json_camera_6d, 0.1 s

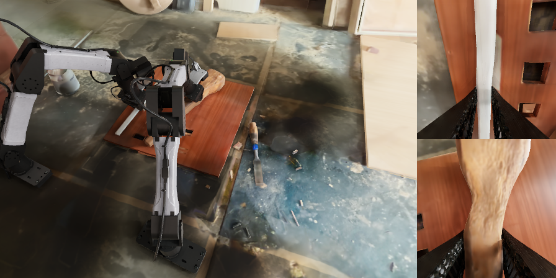R -52 -180 1043, 30 19 93, 82 46 -36, 45. L -289 -132 1025, 0 46 89, 92 35 -18, 24. Camera 776, -1 -60 -80
{"right": {"position": [-0.052, -0.180, 1.043], "rotation": [0.495, -0.869, 0.022, 0.816, 0.456, -0.356], "gripper": 0.045}, "left": {"position": [-0.289, -0.132, 1.025], "rotation": [0.390, -0.821, 0.418, 0.921, 0.346, -0.181], "gripper": 0.024}}

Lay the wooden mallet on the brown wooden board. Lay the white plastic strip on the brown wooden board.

{"right": {"position": [-0.044, -0.183, 1.047], "rotation": [0.498, -0.867, -0.018, 0.800, 0.468, -0.375], "gripper": 0.002}, "left": {"position": [-0.291, -0.133, 1.025], "rotation": [0.387, -0.822, 0.419, 0.922, 0.344, -0.176], "gripper": 0.000}}
